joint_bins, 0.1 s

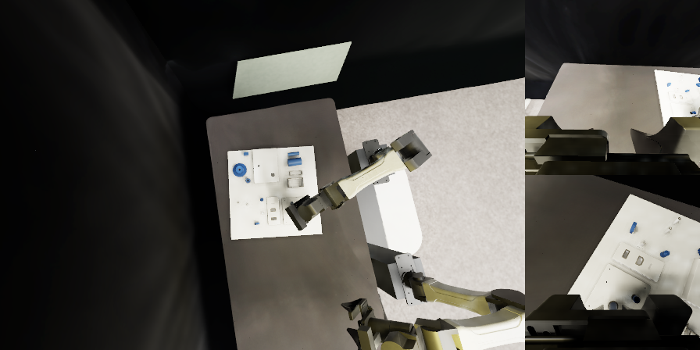R joints 21 102 66 -22 0 0, 371 -110 40, 49 19 -85, 35 -94 -1, 36. L joints -1 71 71 -42 0 -1, 332 244 223, 74 -2 -67, -1 -100 2, 73. Camera 520 -124 1058, -2 -16 -99, -98 20 -1

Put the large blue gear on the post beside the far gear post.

128 123 130 124 128 128 123 128 128 128 128 128 128 251
